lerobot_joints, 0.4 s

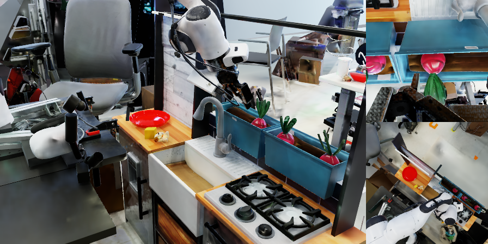R joints -3 51 -25 -89 72 149 -78, 724 -302 336, 51 5 -86, -5 100 3, 87. Camera 48 -1166 735, 44 81 -39, 88 -48 0
{"j1.pos": -3.3, "j2.pos": 50.9, "j3.pos": -25.2, "j4.pos": -89.1, "j5.pos": 72.2, "j6.pos": 149.4, "j7.pos": -77.6, "grip.pos": 100}

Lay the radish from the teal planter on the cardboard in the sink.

{"j1.pos": -3.3, "j2.pos": 52.1, "j3.pos": -25.3, "j4.pos": -87.5, "j5.pos": 73.2, "j6.pos": 150.6, "j7.pos": -79.4, "grip.pos": 100}
